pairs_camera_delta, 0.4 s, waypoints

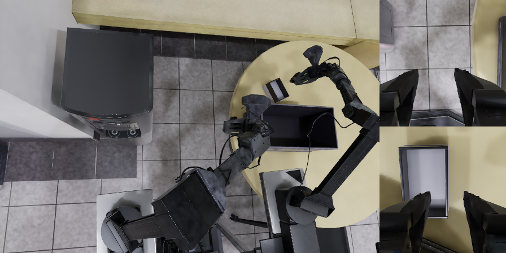R 503 -226 1051, -28 -7 96, 88 -41 23, 32. L 168 -17 816, -14 -29 95, 99 2 15, 36. Camera 1048, 17 -18 -97

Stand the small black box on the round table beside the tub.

R: position x=+1 y=-2 z=-2 rotation rx=+0.3 ry=+0.2 rz=+0.6 grip=+1 | L: position x=+0 y=+0 z=+0 rotation rx=+0.1 ry=-0.1 rz=+0.2 grip=+1
